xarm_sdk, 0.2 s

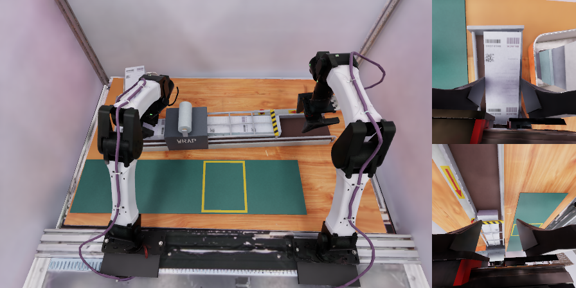R 411 -255 148, -1 -10 -99, -100 -8 2, 85. L 421 342 66, -2 68 -73, 100 5 2, 85. Camera -111 20 855, 50 4 -86, 5 -100 -2
right.set_servo_cartesian([410.8, -254.9, 147.6, 178.7, -5.7, -85.4])
right.set_gripper_position(841)
left.set_servo_cartesian([421.1, 342.0, 66.1, 178.1, -43.1, 94.1])
left.set_gripper_position(841)

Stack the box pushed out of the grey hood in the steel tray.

right.set_servo_cartesian([410.6, -254.9, 147.6, 178.7, -5.7, -85.4])
right.set_gripper_position(849)
left.set_servo_cartesian([415.3, 342.9, 55.9, 185.5, -43.0, 89.6])
left.set_gripper_position(664)
